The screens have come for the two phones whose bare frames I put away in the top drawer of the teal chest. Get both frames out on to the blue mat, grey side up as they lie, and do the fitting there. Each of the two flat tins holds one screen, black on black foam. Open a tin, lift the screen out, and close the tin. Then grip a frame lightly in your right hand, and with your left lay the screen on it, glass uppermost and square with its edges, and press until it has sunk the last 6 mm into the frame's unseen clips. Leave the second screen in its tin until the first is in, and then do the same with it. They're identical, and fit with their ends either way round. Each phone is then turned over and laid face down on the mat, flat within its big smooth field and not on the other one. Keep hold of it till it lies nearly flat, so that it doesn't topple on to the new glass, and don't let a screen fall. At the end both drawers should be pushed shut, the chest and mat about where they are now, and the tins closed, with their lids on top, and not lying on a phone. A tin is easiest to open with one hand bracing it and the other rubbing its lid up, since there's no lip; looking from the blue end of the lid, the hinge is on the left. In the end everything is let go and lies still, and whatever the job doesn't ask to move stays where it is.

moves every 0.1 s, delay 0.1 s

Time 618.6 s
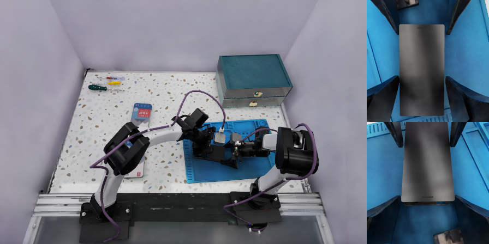C559 R544735346409539513515503599069 L530730351569571488484500401068

L498510500
L497512499
R499500498 L496515498499500502490
R499500498500500501507 L495518498
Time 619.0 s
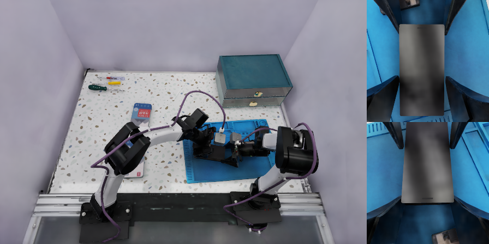C559 R545735346409539512514502599069 L530731351569571488483500401068

R499501498 L495520497499500503490
L490524495498500505490
R499500498 L485526493497499507490
R499500498 L481529491496499509490
